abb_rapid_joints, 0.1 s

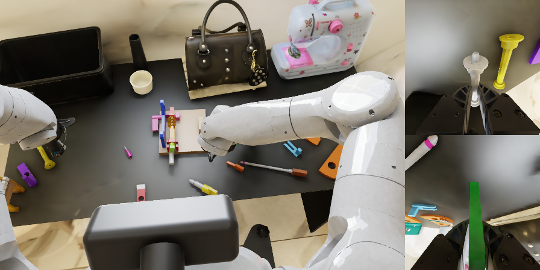R joints 0 -63 -40 -94 -31 39 70, 500 -216 70, 50 -46 -73, 69 73 1, 10. L joints -24 -75 97 -87 -8 5 -3, 519 390 48, 45 22 -87, -44 90 0, 14. Camera 0 -27 856, 51 -4 -86, -7 -100 0
T_ROB_R: MoveAbsJ [0.4,-63.1,-39.7,-93.8,-30.6,39.2,70.1], vmax, fine, tool0;
T_ROB_R: g_MoveTo 9.9;
T_ROB_L: MoveAbsJ [-23.7,-75.0,97.2,-86.9,-8.3,4.8,-3.2], vmax, fine, tool0;
T_ROB_L: g_MoveTo 13.6;

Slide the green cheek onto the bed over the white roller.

T_ROB_R: MoveAbsJ [4.9,-51.5,-37.7,-103.4,-28.6,32.9,64.6], vmax, fine, tool0;
T_ROB_R: g_MoveTo 0.0;
T_ROB_L: MoveAbsJ [-28.2,-77.8,97.7,-89.8,-4.5,1.2,-2.3], vmax, fine, tool0;
T_ROB_L: g_MoveTo 0.0;
